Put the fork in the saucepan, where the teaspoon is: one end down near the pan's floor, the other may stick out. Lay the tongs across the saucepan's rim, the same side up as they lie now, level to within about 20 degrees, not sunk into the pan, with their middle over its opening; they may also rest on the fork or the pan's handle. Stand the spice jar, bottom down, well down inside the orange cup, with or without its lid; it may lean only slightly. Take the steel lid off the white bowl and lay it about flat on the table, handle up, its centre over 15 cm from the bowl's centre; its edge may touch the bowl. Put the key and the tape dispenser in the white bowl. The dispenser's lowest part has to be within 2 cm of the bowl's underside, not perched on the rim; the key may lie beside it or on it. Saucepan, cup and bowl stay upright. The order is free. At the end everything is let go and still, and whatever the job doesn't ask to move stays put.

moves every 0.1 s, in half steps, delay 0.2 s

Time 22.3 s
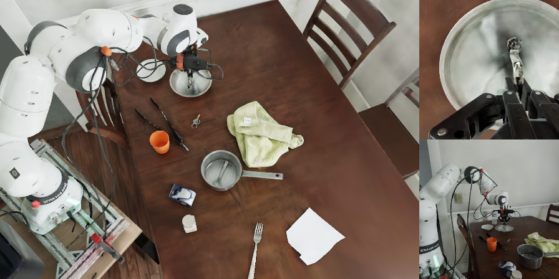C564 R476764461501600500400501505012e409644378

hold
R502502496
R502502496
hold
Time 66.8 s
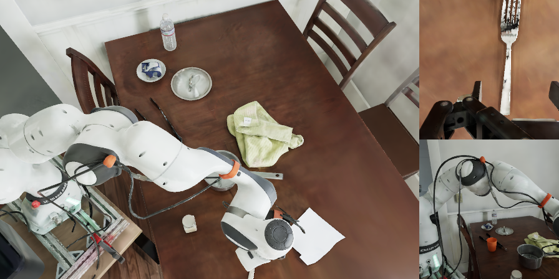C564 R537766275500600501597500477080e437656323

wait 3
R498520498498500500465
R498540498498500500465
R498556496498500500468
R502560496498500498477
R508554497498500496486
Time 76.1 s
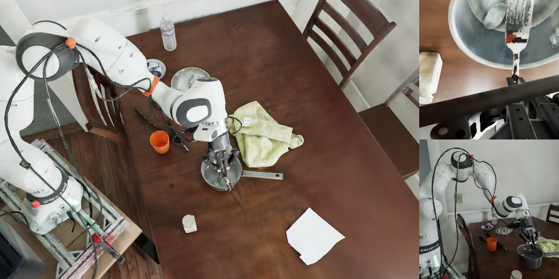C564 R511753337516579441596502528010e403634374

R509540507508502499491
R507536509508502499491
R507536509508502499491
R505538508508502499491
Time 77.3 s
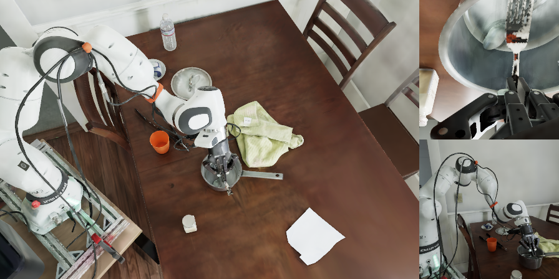C564 R511763337516579441596502528010e407640377

R504514504506500500491
R504510502
R502504502
hold
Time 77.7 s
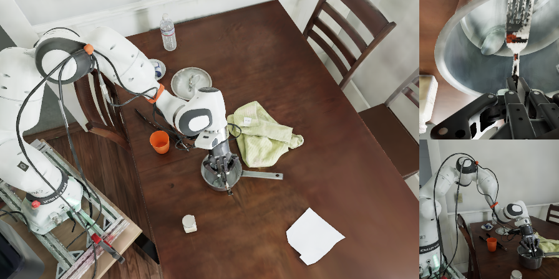C564 R511765337516580443596500526010e408640376

hold
hold
hold
hold
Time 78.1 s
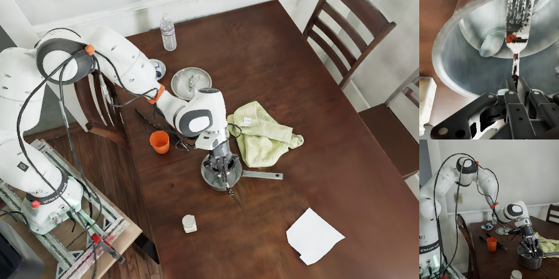C564 R511765338516581443596500527010e408640376

hold
R498498498500500500523
R498498498500500500523
R498498498500500500522
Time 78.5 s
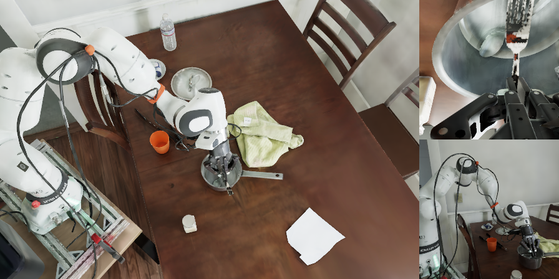C564 R512765338516581443596500528010e408640376

R498498498500500500514
R498498498500500500505
hold
hold
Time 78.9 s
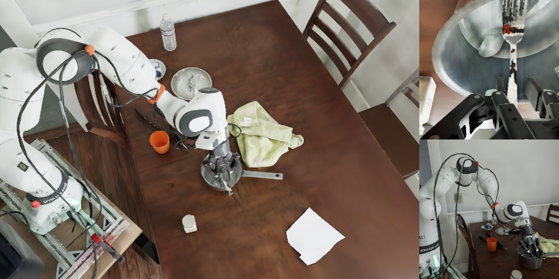C564 R512765338516581443596501528032e408640376

R498474498500500500540
R498448498500500500540
R474418472510502503540
R446396446520502506534
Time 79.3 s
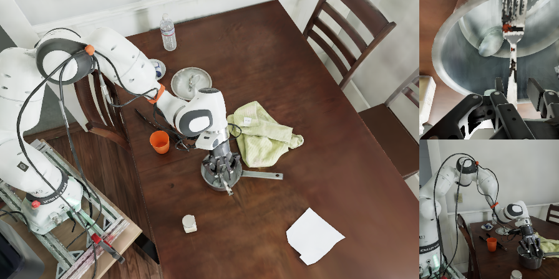C564 R512765337516581443596500528039e407639375

R407404412537504513526
R378422392553506518517
R364442387567506519508
R362452391577504518500
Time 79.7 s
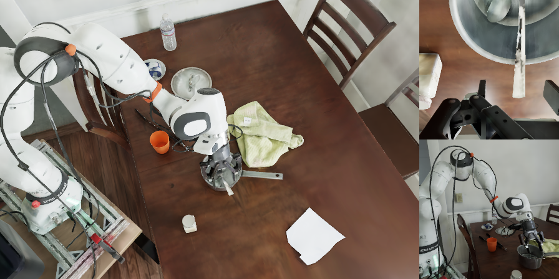C564 R509752327514585449597500526074e403630367

R371458404573502514500
R382460418567502509500
R402480446552500506500
R420500468540500505500
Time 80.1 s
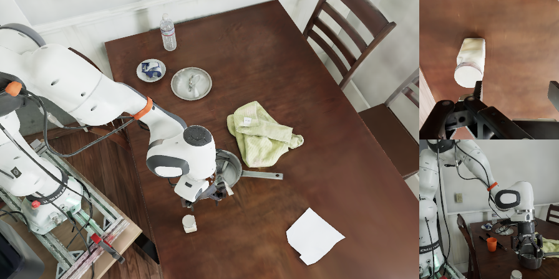C564 R491746305503598478598502522078e396615342

R448518496526498504500
R469532514514498505500
R482528521506498504500
R490520519
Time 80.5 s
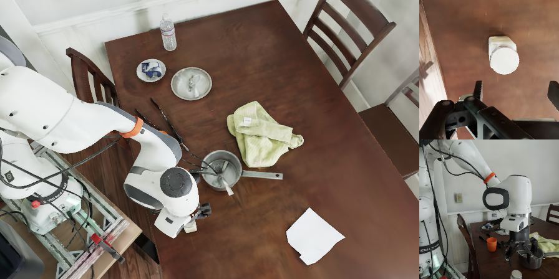C564 R481745296502600498598498522078e390610330

R495514510
R496510504
R496508500
R496508500
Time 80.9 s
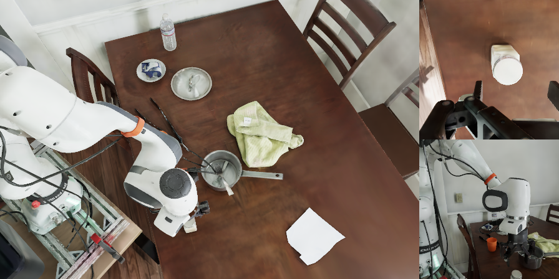C564 R480747298501600500597499523078e390610330

R496508500
R498506500
R498504500
hold
hold
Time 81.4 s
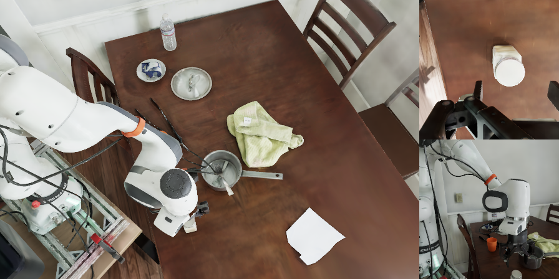C564 R479748299500600500597500523078e391611331

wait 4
R502522502
R502538500500500500500
R500552498500496502500
R498554494498494502500
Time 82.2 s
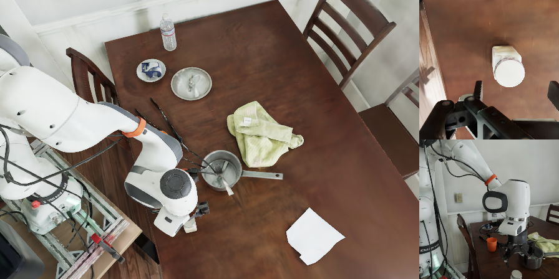C564 R480749299501600500598499522078e392611331

R501540492498494502500
R503532492498494502500
R504524494
R506520494
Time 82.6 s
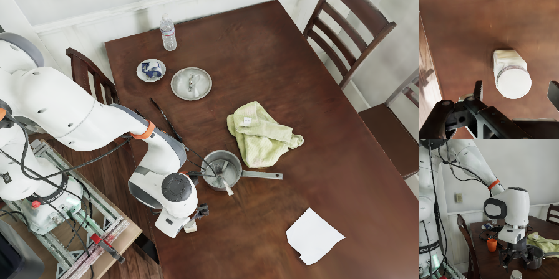C564 R479756299500600500598500522078e397613334

R508520495
R508520495
R508520495
R508518495
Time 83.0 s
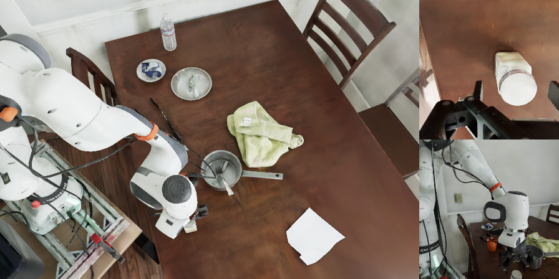C564 R478759299500600500597500522078e400615335

R510512495
R511506493
R512500495
R512498495
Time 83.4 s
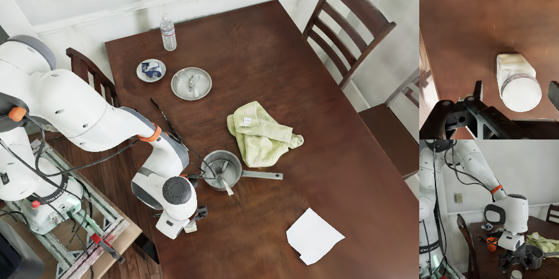C564 R478762299499600500597501522078e402616336

R510498495
R510498495
R508500497
R504500498
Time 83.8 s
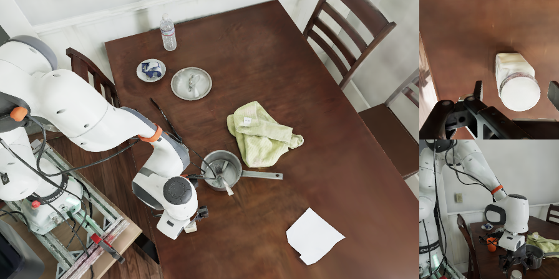C564 R479762299500600500597500523078e402616336

hold
hold
hold
hold
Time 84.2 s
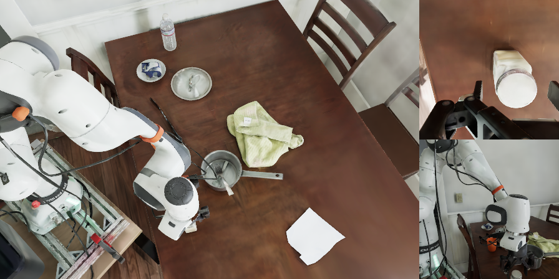C564 R480762298500600499597500524078e403617336

hold
R498498502502500500460
R500498502502500500460
R500498502500500500460
R500498500500500500460
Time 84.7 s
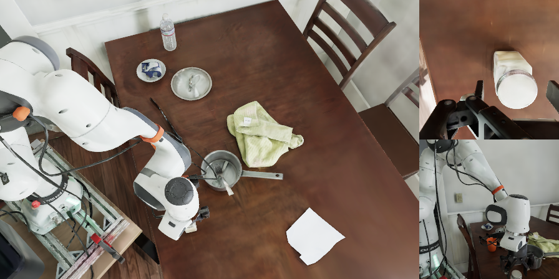C564 R480762298500600500597500524071e403617337

R500498500500500500460
R498498500500500500460
R498500500500500500460
R498500500500500500460
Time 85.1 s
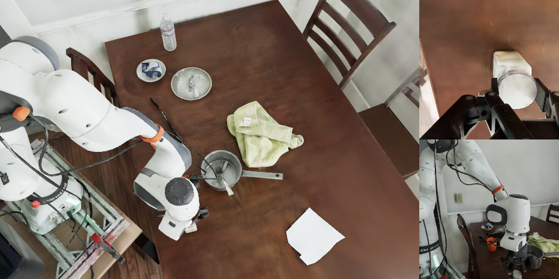C564 R480762298500600500597500525044e403617337

R498500500500500500460
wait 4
R498482500
R498466500
R493430517
R487396535500496500490
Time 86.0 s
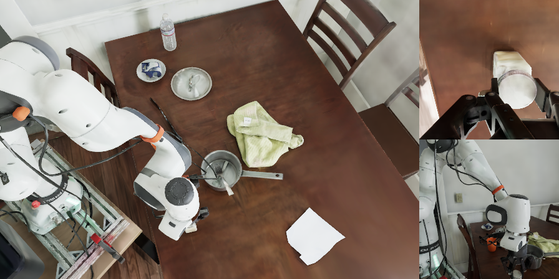C564 R480762298500600500597500525044e402616336

R471390586502488498490
R452400631504480496490
R431424663506472496490
R420440676506466496490
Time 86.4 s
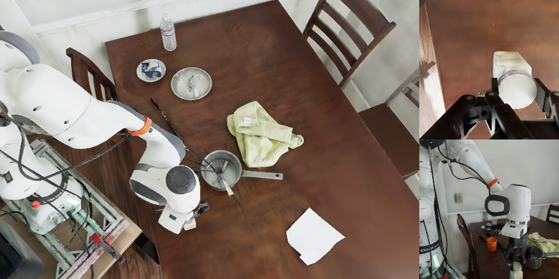C564 R479750302498600497595503530044e393612333

R418450678508462497490
R422452676506458496490
R424452671504456496490
R427452667504456496490
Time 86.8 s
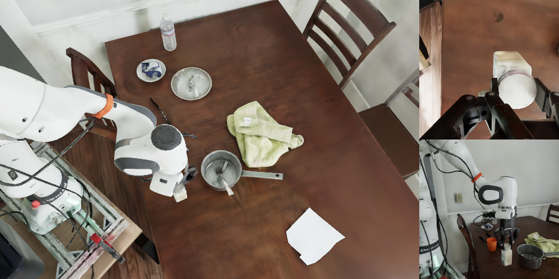C564 R470742326498600498588503547044e376607324

R427452665502458496490
R429454661502458496490
R432458653500462496490
R435464643500468496490
